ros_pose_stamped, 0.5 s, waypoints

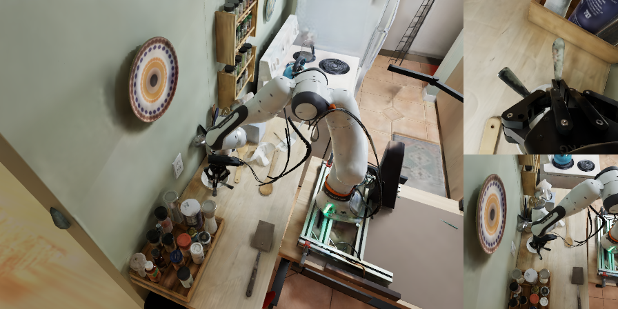R 533 158 73, -6 51 -86, 88 42 19, 10. Camera 134 843 1193, 27 -60 -75, -91 -42 0
pose: {position: {x: 0.5326, y: 0.1582, z: 0.0730}, orientation: {x: -0.493, y: -0.828, z: -0.213, w: 0.162}}
gripper: {position: 0.0102}

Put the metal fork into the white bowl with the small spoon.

pose: {position: {x: 0.5300, y: 0.1581, z: 0.0725}, orientation: {x: -0.493, y: -0.828, z: -0.212, w: 0.163}}
gripper: {position: 0.0275}
